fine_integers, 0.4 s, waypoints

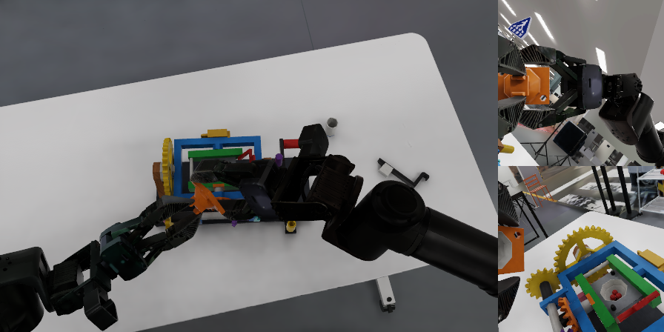R 440 5 264, 30 75 -59, -55 -37 -75, 59. L 410 20 279, 33 -92 22, -54 -37 -76, 24. Camera 149 -28 1099, 36 -7 -93, -18 -98 0
43964,532,26356,-20426,8160,-55,5883,40983,2041,27911,8889,-15799,22320,2376

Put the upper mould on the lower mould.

42450,-3673,29691,-20409,8190,-84,5909,40955,2027,27888,8893,-15793,22313,1080
